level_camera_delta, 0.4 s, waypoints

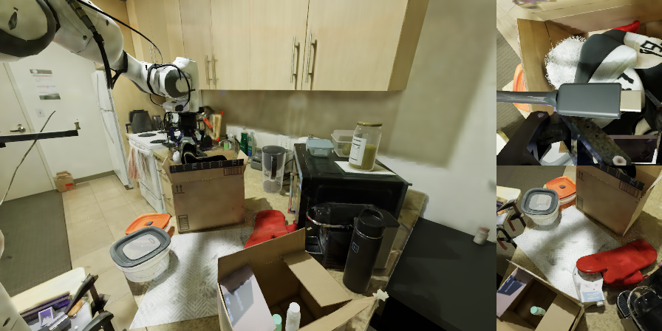R -260 247 819, -13 99 8, 98 12 12, 62. Camera 611, 0 36 93, 100 0 0

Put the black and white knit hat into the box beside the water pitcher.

R533607530502501520461
